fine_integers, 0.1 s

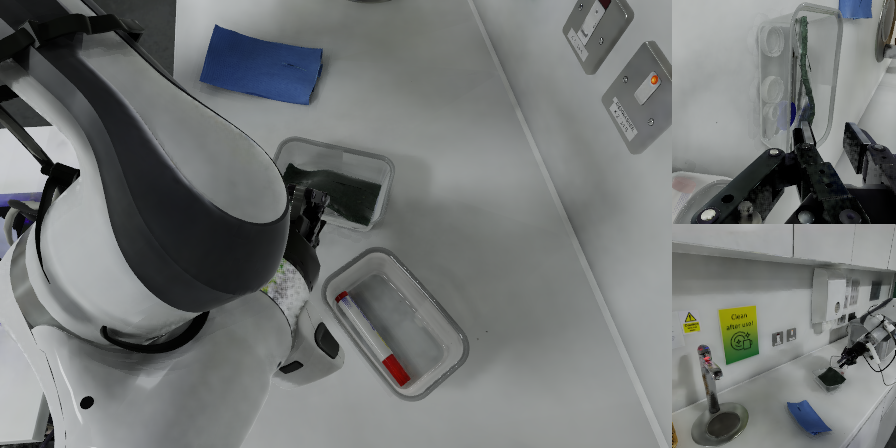R 593 -95 108, 30 76 -58, 18 56 81, 29. Camera 598 -340 555, 3 45 -89, 100 -7 0
59312,-9525,10759,4399,26022,13278,2936

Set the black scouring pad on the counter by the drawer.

58819,-9585,9943,4692,26416,13188,2988
